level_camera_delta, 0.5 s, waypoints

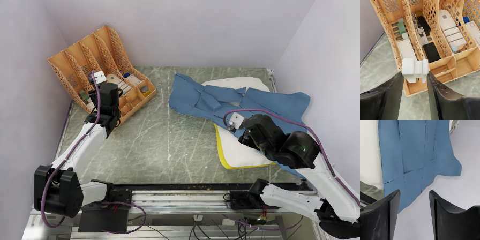R 314 668 361, 5 68 73, 38 -69 62, 45. L -292 741 546, -47 36 80, 87 1 50, 36. Camera 963, 3 85 52, 100 -4 0

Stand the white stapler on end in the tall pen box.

R500500500 L501561502500499500464
